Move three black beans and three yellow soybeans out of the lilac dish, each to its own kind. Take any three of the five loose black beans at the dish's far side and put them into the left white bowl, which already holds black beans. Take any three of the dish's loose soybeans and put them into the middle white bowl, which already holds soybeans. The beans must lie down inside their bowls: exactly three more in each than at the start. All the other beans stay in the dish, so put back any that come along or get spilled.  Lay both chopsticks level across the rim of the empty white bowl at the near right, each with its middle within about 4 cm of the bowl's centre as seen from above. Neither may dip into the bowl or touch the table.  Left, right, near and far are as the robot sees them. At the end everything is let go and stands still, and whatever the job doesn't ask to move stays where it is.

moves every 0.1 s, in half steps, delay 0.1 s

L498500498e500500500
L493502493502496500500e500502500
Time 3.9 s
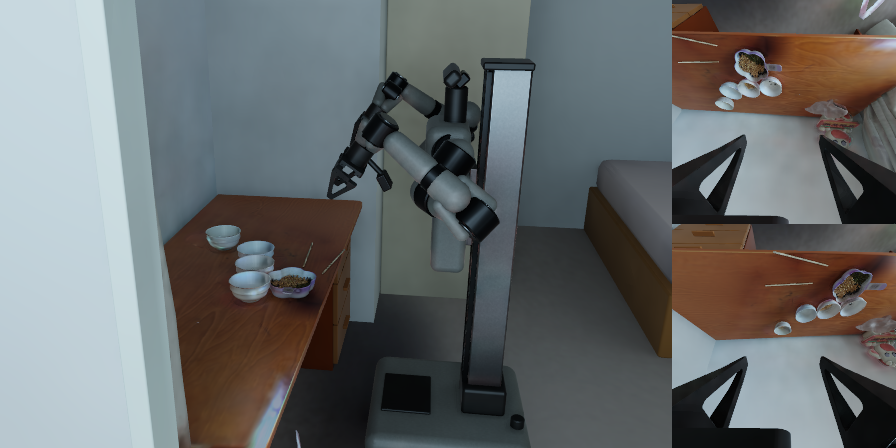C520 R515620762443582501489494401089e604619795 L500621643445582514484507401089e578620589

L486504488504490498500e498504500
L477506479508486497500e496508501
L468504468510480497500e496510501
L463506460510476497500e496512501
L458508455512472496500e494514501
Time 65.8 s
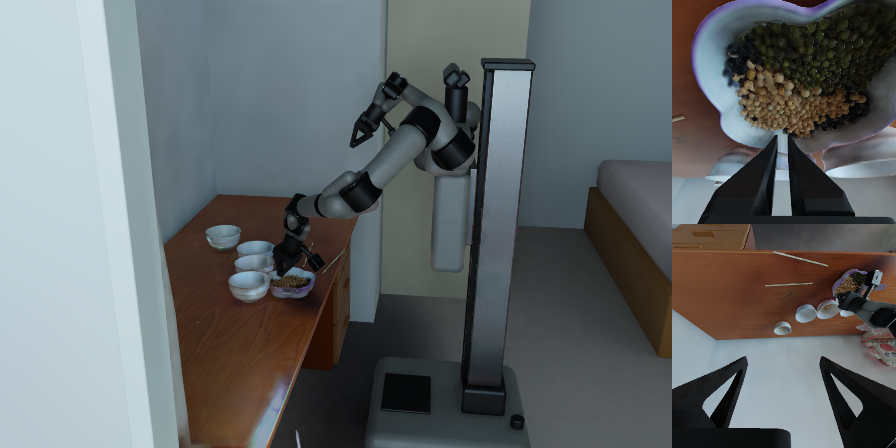C520 R515620762443582501489494401089e604619795 L461704698467593515460500408011e517616626

L506504499
L506504501
L506504499
L506504499
hold
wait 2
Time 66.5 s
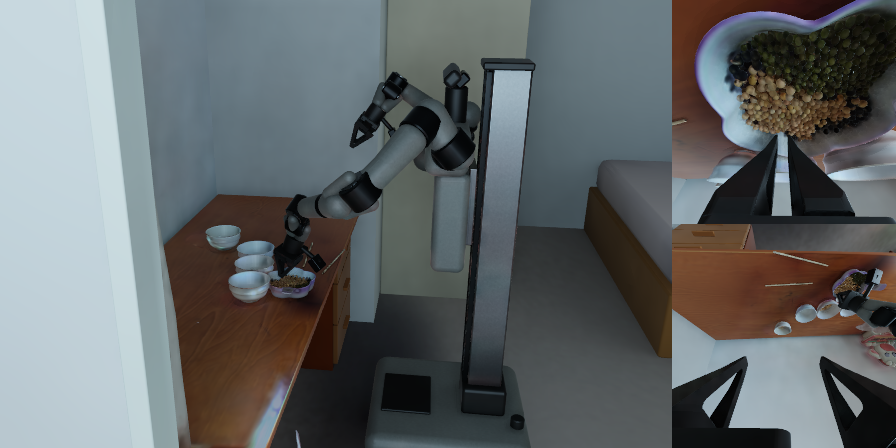C520 R515620762443582501489494401089e604619795 L462704698467593515459500409011e518616626

hold
L500504500
L500510500
L500512498
L500512500
L498508500
L498508502
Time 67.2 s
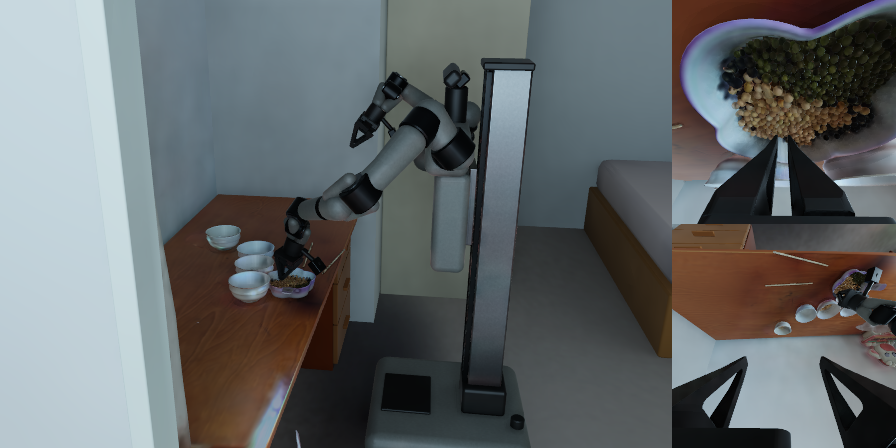C520 R515620762443582501489494401089e604619795 L462706697467593515459500409011e518617626

L500506502
L500504502
hold
hold
L500502500500500500495
L500502500500500500495
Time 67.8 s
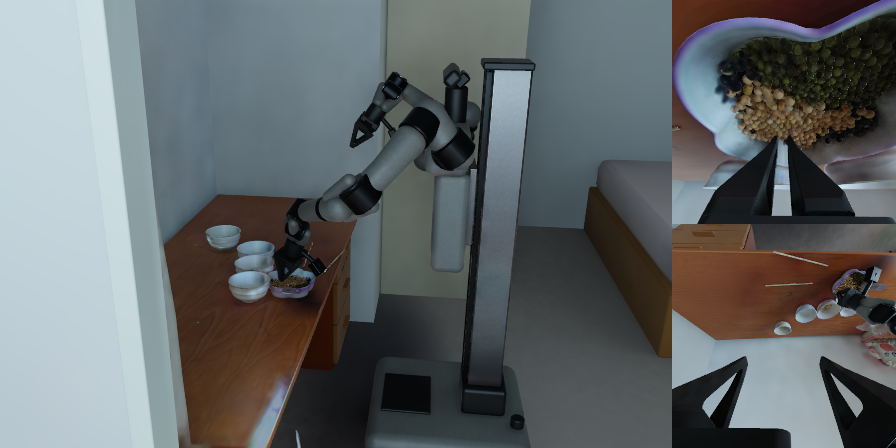C520 R515620762443582501489494401089e604619795 L462707697467593515459500409011e518617626

L500500500500500500495
L500500500500500500495
L502502500500500498495
hold
hold
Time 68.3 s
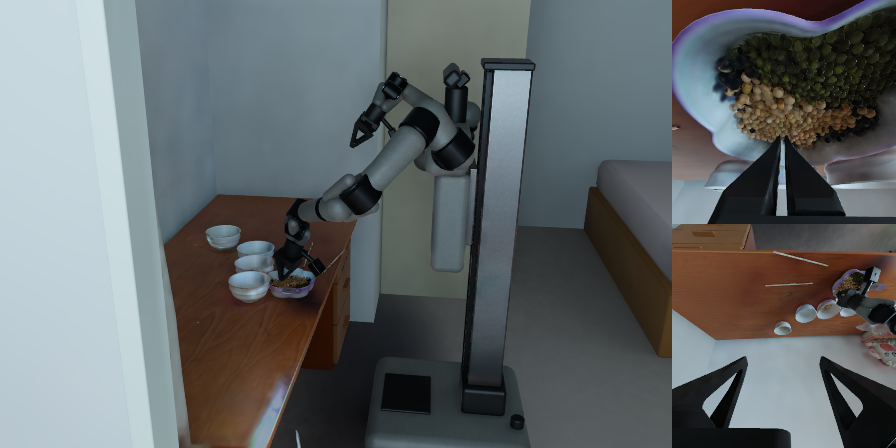C520 R515620762443582501489494401089e604619795 L462707697467593515459500409004e518617626

hold
L498490500500500500507
L496480501
L496456501
L494434501
L492434499
L491446495
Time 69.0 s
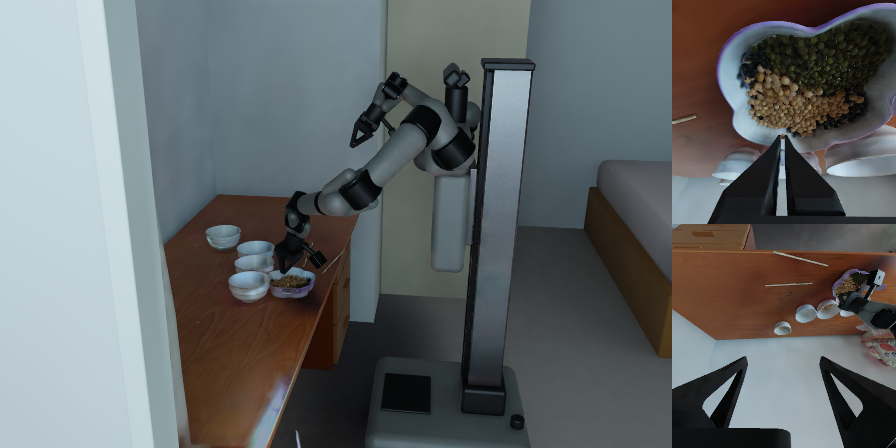C520 R515620762443582501489494401089e604619795 L463702698469594515459501409004e517614625

L495468495
L494480497
L494488499
L494488499
L494488499
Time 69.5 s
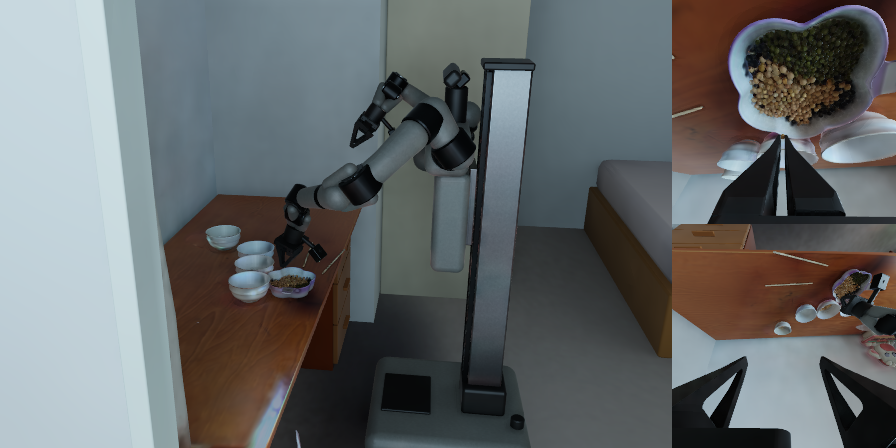C520 R515620762443582501489494401089e604619795 L463697698469594515459501409004e517611624

L496490499
L498494500
hold
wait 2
L486492504
L475486507
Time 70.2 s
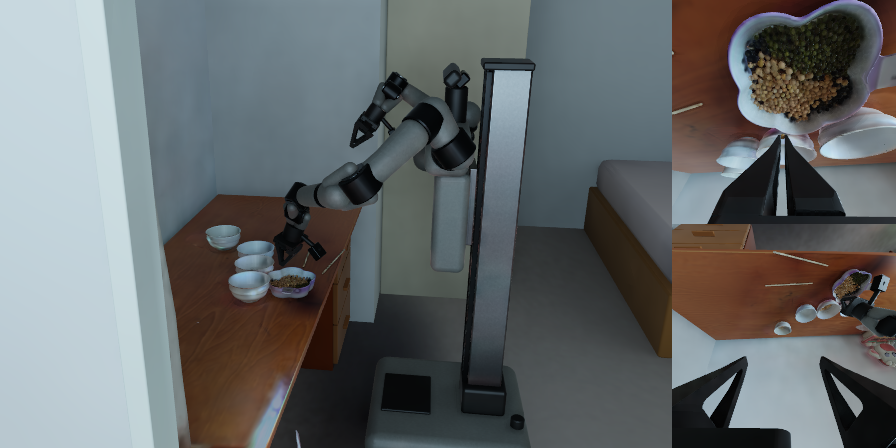C520 R515620762443582501489494401089e604619795 L462695698468593515459500409004e517610624

L450484517
L437488524
L449494527
L451506526
L447518525
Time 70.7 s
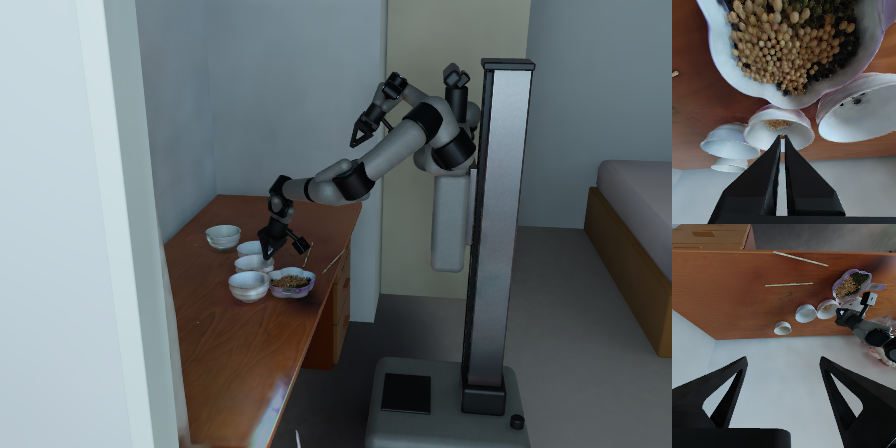C520 R515620762443582501489494401089e604619795 L450692700467594514460499409004e513611632

L450518523
L481532523
L500542516
L503544508
L498536502
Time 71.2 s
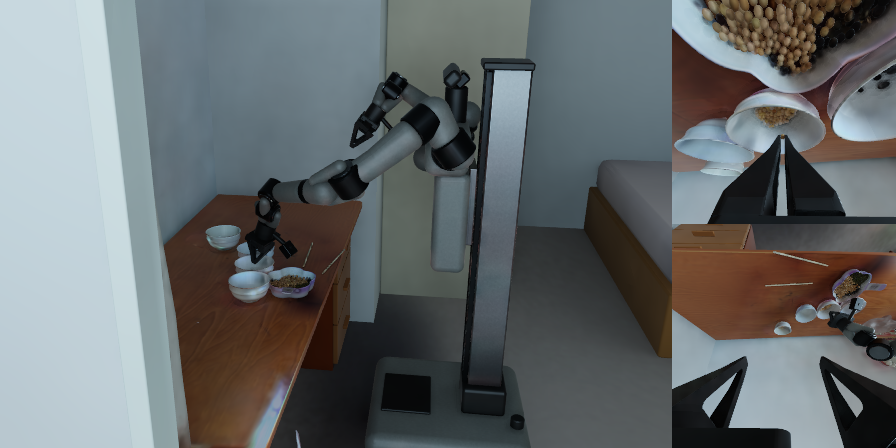C520 R515620762443582501489494401089e604619795 L441697703467593514459499409004e511614643

L497524506
L497518508
L499518506
L501518504
L501520504
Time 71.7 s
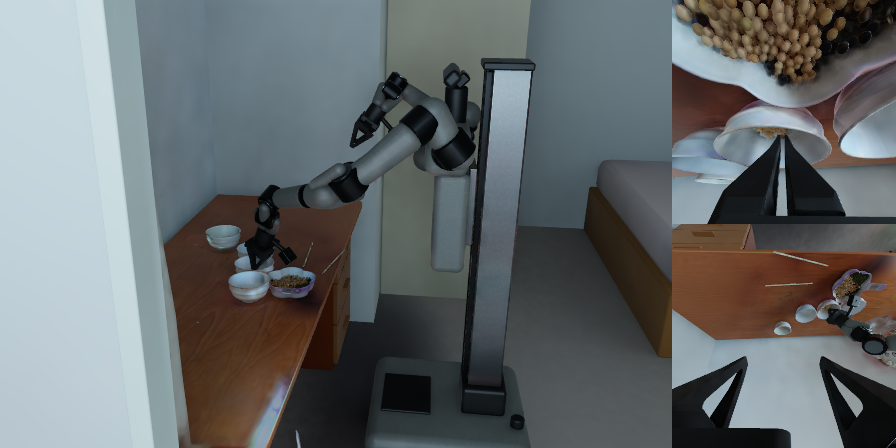C520 R515620762443582501489494401089e604619795 L441702704468594514459499409004e511616646

L501520504
L501518504
L501512504502500500514
L499506504502500500510
L499504504500500500505
